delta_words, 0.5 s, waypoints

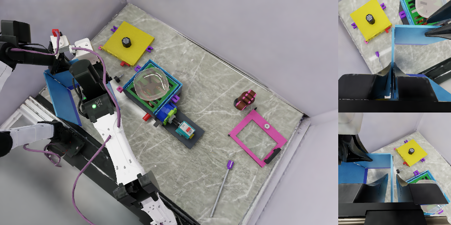R -271 626 325, -36 44 82, 91 0 41, 26. L -383 664 362, 65 70 29, 41 0 -91, 5. Camera 883, 0 97 25, 100 0 0

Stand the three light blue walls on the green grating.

R left 6 down 11 away 12 tipaway 0 close 1 L right 1 tipaway 0 close 5
